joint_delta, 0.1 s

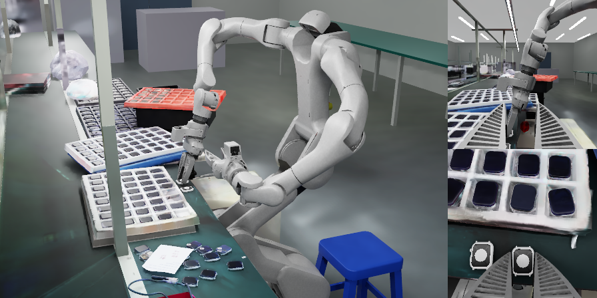R joints 16 -58 -141 -123 129 -7 -46, 447 -207 22, 32 3 -95, 8 -100 -1, 35. L joints 51 62 76 -83 -66 -39 -64, 388 28 207, 0 -100 1, -100 0 0, 49. Camera 950 1690 861, -32 -88 -34, -94 34 0

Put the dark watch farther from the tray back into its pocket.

R541468500467519476489495 L500500500500500500500501
